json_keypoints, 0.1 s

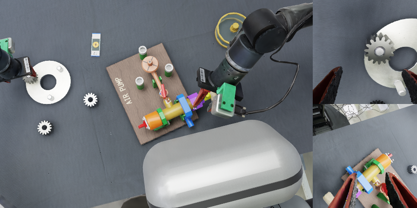R 274 -70 245, -37 52 -77, 48 82 32, 29. L 507 388 71, -2 0 -100, -2 -100 0, 67. Camera 166 75 1037, 17 -5 -98, -26 -96 0
{"right": {"points": [317.8, -132.1, 337.4, 262.2, -90.0, 236.7, 285.7, -49.6, 252.7]}, "left": {"points": [508.9, 387.2, 190.7, 506.0, 344.3, 70.5, 507.5, 431.2, 70.9]}}

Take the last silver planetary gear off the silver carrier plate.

{"right": {"points": [317.8, -131.9, 337.4, 262.2, -90.0, 236.6, 285.9, -49.2, 252.8]}, "left": {"points": [525.7, 380.6, 194.6, 529.1, 336.6, 74.8, 522.2, 423.4, 74.4]}}
